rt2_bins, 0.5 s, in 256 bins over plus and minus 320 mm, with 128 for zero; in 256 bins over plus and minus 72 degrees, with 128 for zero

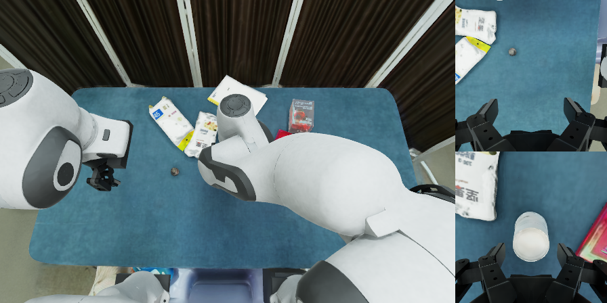R 443 -33 110, 0 0 -100, 5 -100 0, 68. L 334 248 330, 3 0 -100, -100 1 -3, 85. Camera 154 -26 902, 36 1 -93, 2 -100 -1

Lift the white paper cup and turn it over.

0 129 128 126 128 128 128 51 128 128 128 128 128 128 0
